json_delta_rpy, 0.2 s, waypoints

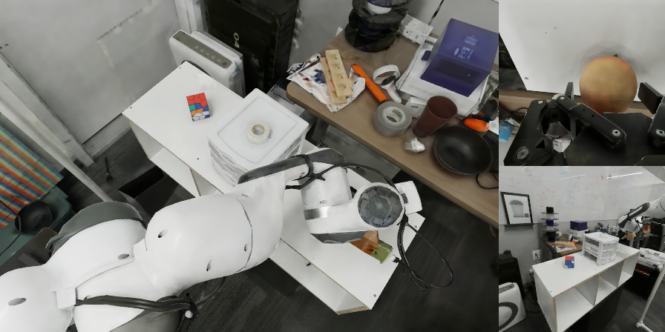R 793 -335 337, 46 -2 -89, -8 99 -7, 88. Camera 359 -278 1142, 35 29 -89, 64 -76 0

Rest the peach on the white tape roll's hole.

{"arm": {"rotation": {"roll": 0.0, "pitch": 0.1, "yaw": 0.0}, "grip": 0.55}}
